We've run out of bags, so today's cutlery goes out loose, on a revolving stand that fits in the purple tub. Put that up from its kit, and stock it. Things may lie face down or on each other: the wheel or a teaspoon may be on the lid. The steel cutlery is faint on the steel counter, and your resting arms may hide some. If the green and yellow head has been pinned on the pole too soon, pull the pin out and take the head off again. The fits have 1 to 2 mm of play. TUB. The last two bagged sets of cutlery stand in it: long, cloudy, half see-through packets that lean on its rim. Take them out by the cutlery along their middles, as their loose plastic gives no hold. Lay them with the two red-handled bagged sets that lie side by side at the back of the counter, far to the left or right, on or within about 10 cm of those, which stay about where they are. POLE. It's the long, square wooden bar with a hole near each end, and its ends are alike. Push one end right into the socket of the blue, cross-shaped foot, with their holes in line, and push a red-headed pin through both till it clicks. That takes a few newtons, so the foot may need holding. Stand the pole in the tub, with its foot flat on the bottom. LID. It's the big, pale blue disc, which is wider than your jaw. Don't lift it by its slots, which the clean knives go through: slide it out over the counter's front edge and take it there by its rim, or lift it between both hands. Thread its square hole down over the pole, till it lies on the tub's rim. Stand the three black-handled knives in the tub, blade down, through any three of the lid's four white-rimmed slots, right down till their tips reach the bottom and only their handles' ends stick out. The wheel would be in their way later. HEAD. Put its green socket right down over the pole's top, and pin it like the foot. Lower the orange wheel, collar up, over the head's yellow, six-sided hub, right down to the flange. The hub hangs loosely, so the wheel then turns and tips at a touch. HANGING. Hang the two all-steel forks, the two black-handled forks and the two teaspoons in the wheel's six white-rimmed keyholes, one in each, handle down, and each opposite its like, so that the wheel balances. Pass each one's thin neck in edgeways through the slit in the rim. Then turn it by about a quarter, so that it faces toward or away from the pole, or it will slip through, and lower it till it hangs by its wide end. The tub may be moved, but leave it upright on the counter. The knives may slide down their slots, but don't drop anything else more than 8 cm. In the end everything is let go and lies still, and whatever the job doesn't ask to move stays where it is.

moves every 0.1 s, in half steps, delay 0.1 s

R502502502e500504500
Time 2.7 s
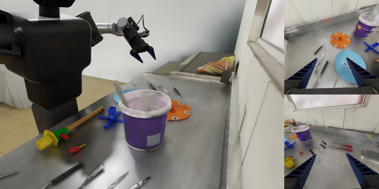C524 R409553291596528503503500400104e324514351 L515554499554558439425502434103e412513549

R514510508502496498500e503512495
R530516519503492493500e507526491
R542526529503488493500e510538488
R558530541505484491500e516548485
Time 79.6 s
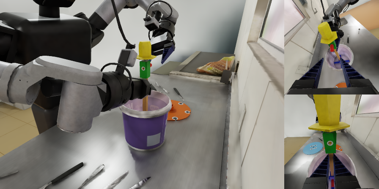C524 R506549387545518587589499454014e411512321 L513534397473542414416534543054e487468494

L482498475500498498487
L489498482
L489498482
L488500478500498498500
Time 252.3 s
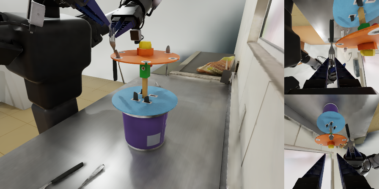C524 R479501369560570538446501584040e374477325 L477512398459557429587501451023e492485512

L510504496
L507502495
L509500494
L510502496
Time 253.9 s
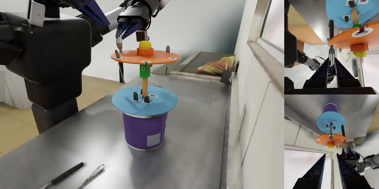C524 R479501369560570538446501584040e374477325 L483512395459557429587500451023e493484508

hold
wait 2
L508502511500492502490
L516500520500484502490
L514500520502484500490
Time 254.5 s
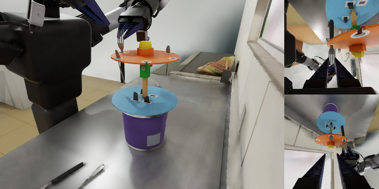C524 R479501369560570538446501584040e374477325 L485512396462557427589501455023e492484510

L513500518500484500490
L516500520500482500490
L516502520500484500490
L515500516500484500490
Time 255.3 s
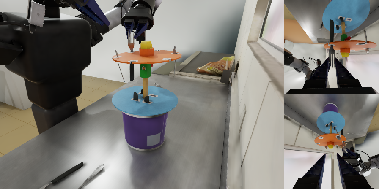C524 R479501369560570538446501584040e374477325 L493513403481558420598502478023e485484522

L518502511500486500490
L518504509500486500490
L524506510500482500490
L520504509500484500490
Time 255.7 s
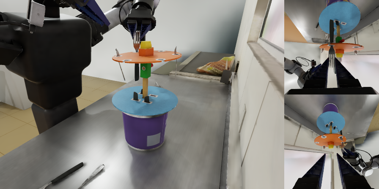C524 R479501369560570538446501584040e374477325 L498514405491558419600502491023e482484525

L519504507500484500490
L523504506500482498490
L519504507500486498490
L507502503498494500518
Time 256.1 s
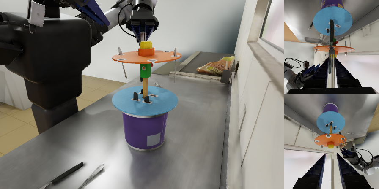C524 R479501369560570538446501584040e374477325 L503515406502558419600501503023e480484528

L500500500498498500518
L498500500500500500514
hold
hold
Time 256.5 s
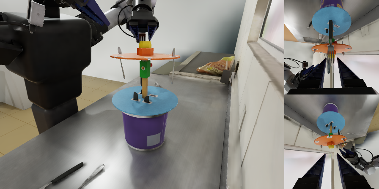C524 R479501369560570538446501584040e374477325 L504515406504557418600501505039e479484528

hold
hold
L499470518
L500440535
L504424536
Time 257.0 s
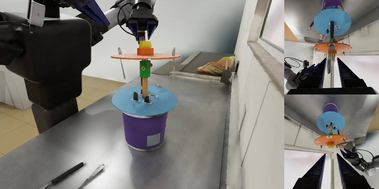C524 R479501369560570538446501584040e374477325 L503512409503558419600502505039e478484529

L502426536
L501456520
L503484506
hold
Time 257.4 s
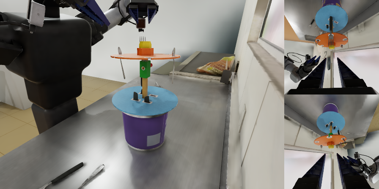C524 R479501369560570538446501584040e374477325 L503501415503557418600501505039e476484531

hold
L504502501501498504500e500500500
L518508509500490512500e498502502
L534516519500482524500e497504505
L552526530500472535500e495508509
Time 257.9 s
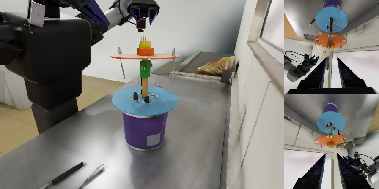C524 R479501369560570538446501584040e374477325 L505502416503558419599508510039e475484532

L566538542499464545500e494510511
L574548554497458555500e492512514
L584558567497450563500e491514516
L589570580497444567500e489516516
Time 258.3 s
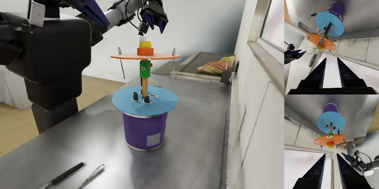C524 R479501369560570538446501584040e374477325 L519510425505558419583542535039e474486534

L587582595496438572500e487520518
L583592608493434576500e485524521
L575598619491432579500e485528521
L562608629489430579500e483528521
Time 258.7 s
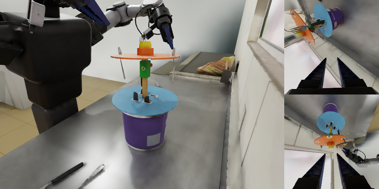C524 R479501369560570538446501584040e374477325 L537527446510559420525577559039e471490538

L549614636489428577500e481528521
L534620642489426577500e481528519
L518620643488426575500e481528519
L500622642488428573500e481528517
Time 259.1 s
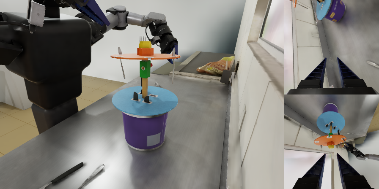C524 R479501369560570538446501584040e374477325 L546552474519560422448573544039e467496542

L485618636487432567500e480528516
L471612631488436563500e480528516
L462604622491438556500e480526514
L458594609492444550500e482522511
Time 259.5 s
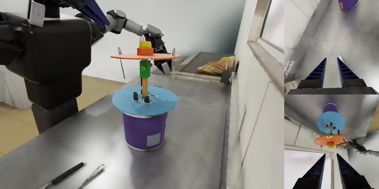C524 R479501369560570538446501584040e374477325 L542576502526564427407538500039e463502546

L451582595494450546500e485520509
L454568579494458537500e485518509
L460554562497468529500e489514506
L469538546497476521500e492510503
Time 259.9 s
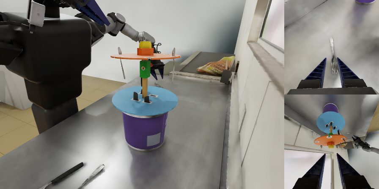C524 R479501369560570538446501584040e374477325 L533592521529569434406507466039e460506547

L484518525498486511500e494506503
L493508509501496504500e498502500
hold
hold
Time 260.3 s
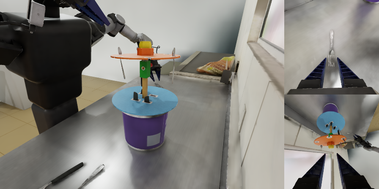C524 R479501369560570538446501584040e374477325 L530596526530571436409500458039e459507548

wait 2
L502510500
L502522500
L502524502500502500500
L502522502
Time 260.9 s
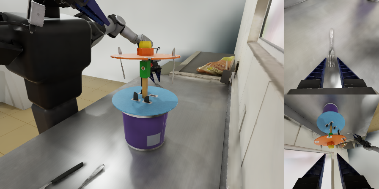C524 R479501369560570538446501584040e374477325 L530599526529571436409500458039e459509548

L504516499
L500514500
L500510500
L500508502
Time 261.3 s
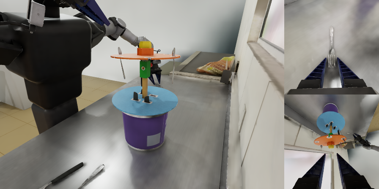C524 R479501369560570538446501584040e374477325 L530602525529571436409500459039e460513548

L500504502500500500460
L500500500498500500460
L500500500498500500476
L500500502500500500478
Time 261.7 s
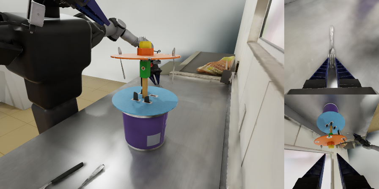C524 R479501369560570538446501584040e374477325 L530603525529571435409500459023e460514548

L498500500500500500478
L498500500500500500478
L500476500
L500450500
